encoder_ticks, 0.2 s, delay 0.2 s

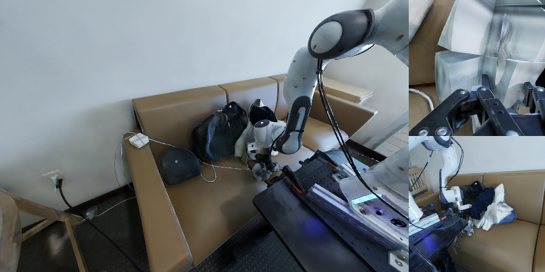R joints -1 65 -2 -123 -54 166 -40, 314 -26 77, -30 -25 -92, -95 1 31, 39. Camera 95 575 760, 64 -38 -67, -46 -89 6
2038,2785,2020,644,1430,3932,1588,39

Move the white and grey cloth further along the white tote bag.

1992,2624,2087,521,1451,3905,1552,0
